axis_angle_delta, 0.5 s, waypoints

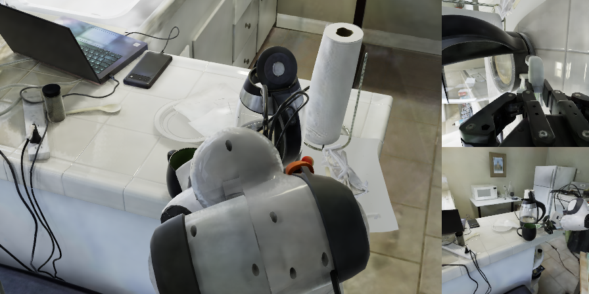R 447 -39 83, 74 -47 -49, -40 27 -87, 18. Camera -490 173 967, 76 -13 -64, -17 -99 0

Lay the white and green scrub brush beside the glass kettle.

position: 0.8 0.8 -2.0; rotation: -0.23 -0.10 0.97 4.6; gripper: 0.0
